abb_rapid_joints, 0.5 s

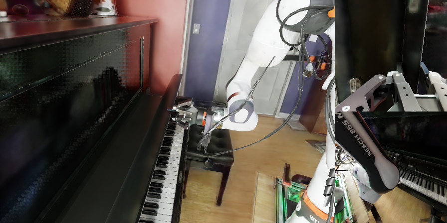R joints -18 17 -22 -145 124 96 -72, 549 -181 223, 95 30 -2, 2 2 100, 28. Camera 238 555 611, 36 -83 -43, -90 -43 8
MoveAbsJ [-17.7,17.0,-21.5,-144.9,123.6,96.1,-71.6], vmax, fine, tool0;
g_MoveTo 27.9;

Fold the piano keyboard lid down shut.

MoveAbsJ [-18.0,16.6,-22.6,-146.5,122.7,95.5,-71.9], vmax, fine, tool0;
g_MoveTo 0.4;
